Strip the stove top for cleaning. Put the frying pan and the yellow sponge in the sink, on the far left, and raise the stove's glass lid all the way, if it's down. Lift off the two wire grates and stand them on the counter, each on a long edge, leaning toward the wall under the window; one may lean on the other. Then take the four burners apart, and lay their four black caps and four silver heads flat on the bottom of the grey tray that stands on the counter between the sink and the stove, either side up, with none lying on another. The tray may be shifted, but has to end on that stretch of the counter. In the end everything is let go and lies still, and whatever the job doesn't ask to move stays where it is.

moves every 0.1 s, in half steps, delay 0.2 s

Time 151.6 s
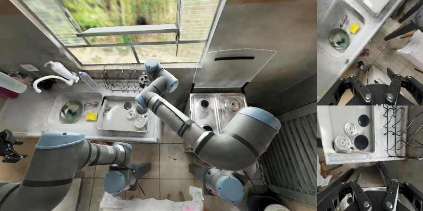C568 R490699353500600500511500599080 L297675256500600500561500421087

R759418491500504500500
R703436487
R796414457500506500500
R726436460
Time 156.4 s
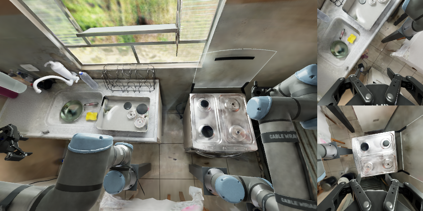C568 R618667304500600500520500598080 L322658259500600500556500417087

L516492503
L508496502
L504498502
hold
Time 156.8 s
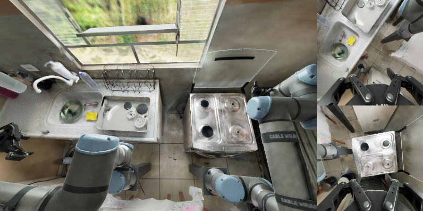C568 R618667304500600500520500598080 L326655260500600500555500416087

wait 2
L500502504
L501506516
L502512538500502500500
L505520564500504500500
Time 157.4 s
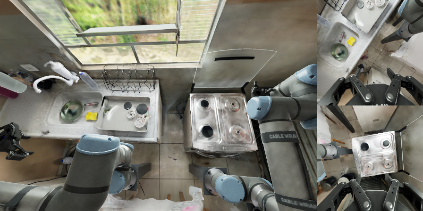C568 R618667304500600500520500598080 L327655260500600500555500416087

L510530595500506500500
L518540625500508500500
L531548654500510500500
L548558682500512500500
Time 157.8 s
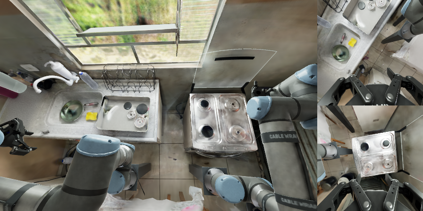C568 R618667304500600500520500598080 L328657267500600500553500415087

L569568707500514500500
L594576728500516500500
L580562680500514500500
L604568691500514500500
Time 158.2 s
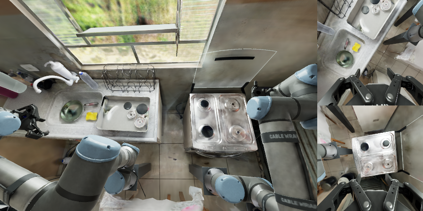C568 R618667304500600500520500598080 L333663288500600500549500413087

L633576702500516500500
L613564661500512500500
L648574681500514500500
L688586692500516500500
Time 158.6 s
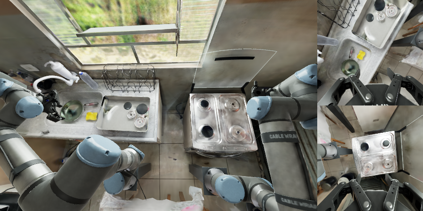C568 R618667304500600500520500598080 L345671312500600500543500410087

L659572655500512500500
L703584667500514500500
L655564619500510500500
L706578631500514500500
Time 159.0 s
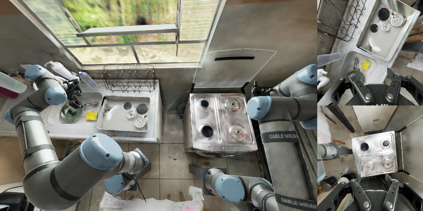C568 R618667304500600500520500598080 L364680333500600500538500407087

L760594638500516500500
L719578610500514500500
L771594608500516500500
L705570573500512500500
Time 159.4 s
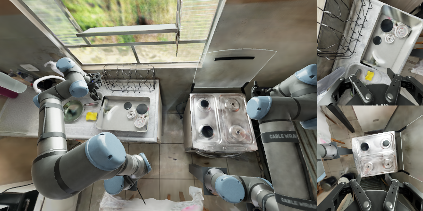C568 R618667304500600500520500598080 L388689350500600500532500405087

L759586568500514500500
L698566545498510500500
L759586537498514500500
L699566523498510500500
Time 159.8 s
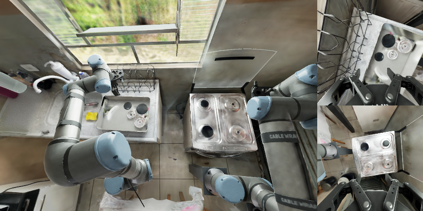C568 R618667304500600500520500598080 L417698360500600500527500404087

L762584512500514500500
L702564503500510500500
L761584484500512500500
L701566481500510500500
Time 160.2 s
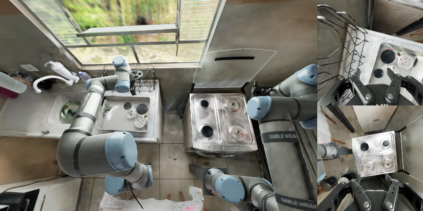C568 R618667304500600500520500598080 L445707364500600500522500402087

L756586455500512500500
L696566461500510500500
L747584433500512500500
L689564444500510500500
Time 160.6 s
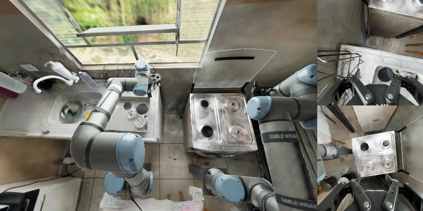C568 R618667304500600500520500598080 L473715362500600500517500401087

L734582412500512500500
L677564428500508500500
L717578393500512500500
L742590361500512500500
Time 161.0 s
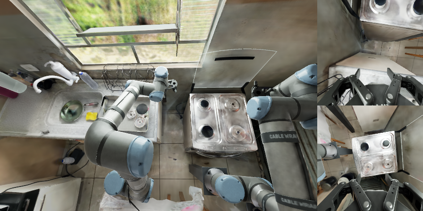C568 R618667304500600500520500598080 L499723354500600500512500401087

L697576381500510500500
L711584351500512500500
L710588331500512500500
L662570361500510500500
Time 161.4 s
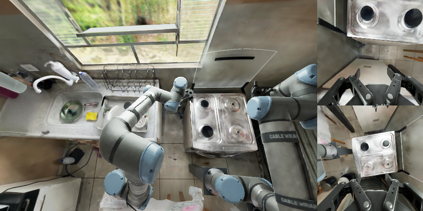C568 R618667304500600500520500598080 L525733341500600500507500400087

L663574343500510500500
L655574335500510500500
L650576324500512500500
L638572326500510500500
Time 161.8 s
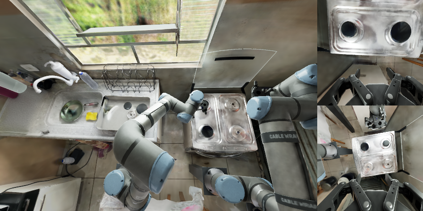C568 R618667304500600500520500598080 L548741323500600500503500400087

L617564341500510500500
L592554366500508500500
L564540401
L539528436
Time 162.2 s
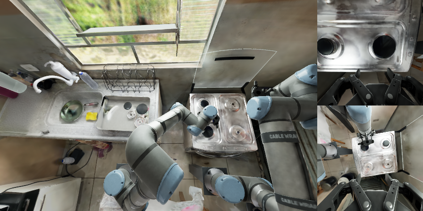C568 R618667304500600500520500598080 L565749302500600500498500400087

L522518465
L509512482
L504508492
L500506496
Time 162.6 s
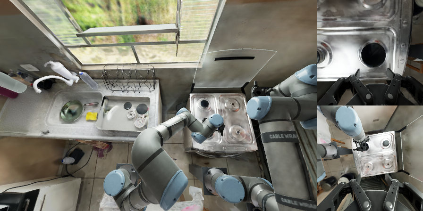C568 R618667304500600500520500598080 L571753293500600500496500400087

L500506498
L500504500
hold
hold
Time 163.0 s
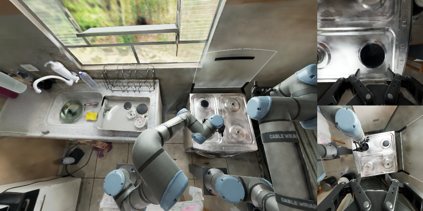C568 R618667304500600500520500598080 L571753292500600500496500400087

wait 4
L500510502
L500522502
L502534502
L502542502
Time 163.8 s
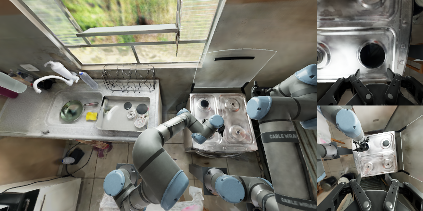C568 R618667304500600500520500598080 L571754292500600500496500400087

L502548502
L502548502
L506542500
L510534500
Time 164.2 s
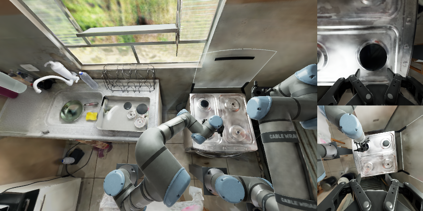C568 R618667304500600500520500598080 L572758293500600500496500400087

L514522501
L518512499
L516506499
L510504498
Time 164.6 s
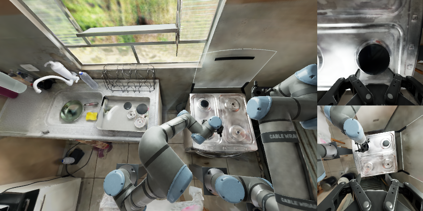C568 R618667304500600500520500598080 L572763293500600500496500400087

L506502498498500502460
L502502498498500502460
L500502498498500500460
hold
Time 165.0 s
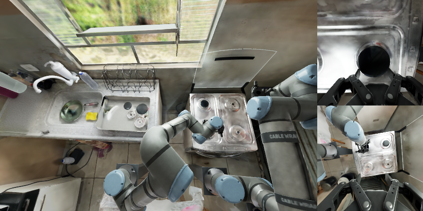C568 R618667304500600500520500598080 L574763293500600500496500400087

hold
hold
hold
hold
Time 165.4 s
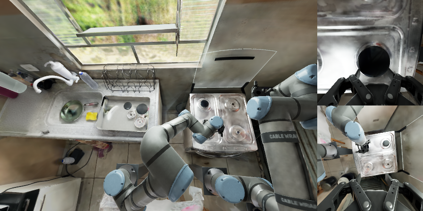C568 R618667304500600500520500598080 L574763293500600500496500400087

hold
L496474498
L494446500
L464412504
L435384511
L397378515
L371378520
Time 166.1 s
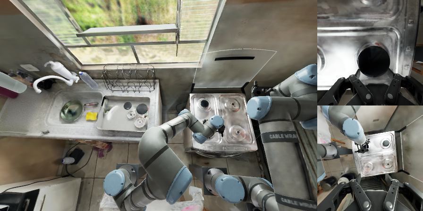C568 R618667304500600500520500598080 L573758293500600499496499400087

L391408515
L381412517
L373412516
L359404520
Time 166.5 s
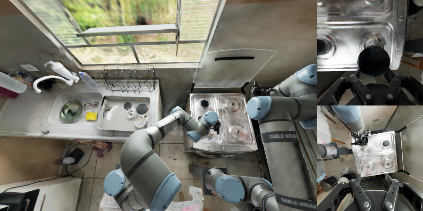C568 R618667304500600500520500598080 L560745295500600499496499400087

L347398521502502500490
L379420517
L375418517
L369414518
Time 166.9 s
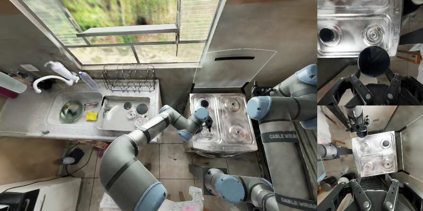C568 R618667304500600500520500598080 L545734297500600499496499400087

L357406520
L345398521
L377420517
L375418517
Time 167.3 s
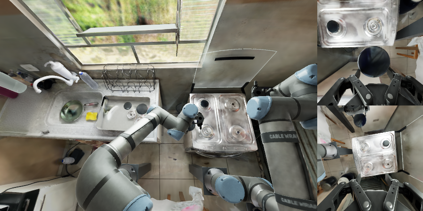C568 R618667304500600500520500598080 L529724299500600500495500400087

L371416516
L357408518
L347400519
L379422515
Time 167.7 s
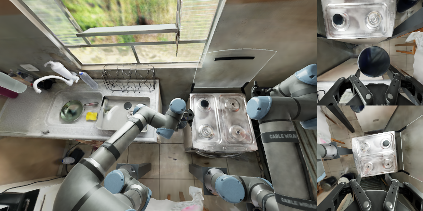C568 R618667304500600500520500598080 L513713302500600500495500400087

L393430513
L405438510
L430454507
L452468504
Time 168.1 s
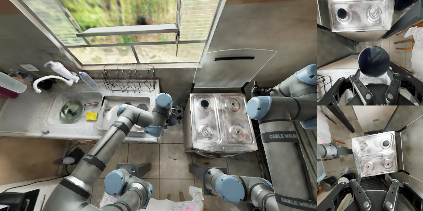C568 R618667304500600500520500598080 L498703304500600500495500400087

L472482503
L484490501
L492496502
hold
